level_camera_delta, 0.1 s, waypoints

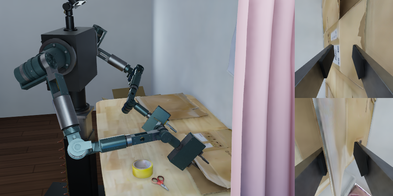R 250 738 1149, 71 68 16, 67 -73 15, 35. L 137 736 1453, 80 57 -19, -60 79 -13, 32. Camera 807, 0 34 94, 100 0 0

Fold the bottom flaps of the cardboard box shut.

R503501494500500498499 L453488502505505470499
